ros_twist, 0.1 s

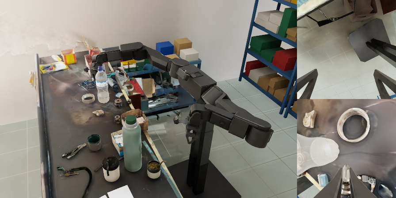R 610 -510 102, 24 47 -85, 34 -86 -38, 12. L 333 295 126, 11 -7 -99, -52 -85 0, 99. Base. Camera 1032 1237 1156, -36 -74 -56, -90 43 0

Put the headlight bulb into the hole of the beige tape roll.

right_twist: {linear: {x: 0.075, y: -0.002, z: -0.014}, angular: {x: 0.05, y: 0.02, z: -0.40}}
right_gripper: {position: 0.000}
left_twist: {linear: {x: 0.000, y: 0.000, z: 0.000}, angular: {x: 0.00, y: 0.00, z: 0.00}}
left_gripper: {position: 0.099}
cmd_vel: {linear: {x: 0.000, y: 0.000}, angular: {z: 0.00}}
